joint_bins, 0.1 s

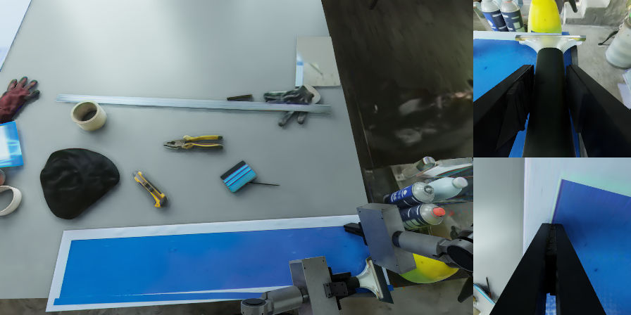R joints 140 -80 -90 -89 25 102 104, 436 -207 18, 27 18 -94, -91 -25 -31, 0. L joints 34 95 -24 -75 -30 29 -11, 296 -160 28, 10 -84 -54, -99 -12 1, 30. Camera 346 119 727, 40 0 -92, 0 -100 0

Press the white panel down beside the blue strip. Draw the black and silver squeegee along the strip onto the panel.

128 128 128 128 128 128 128 0 128 128 128 128 128 128 128 0
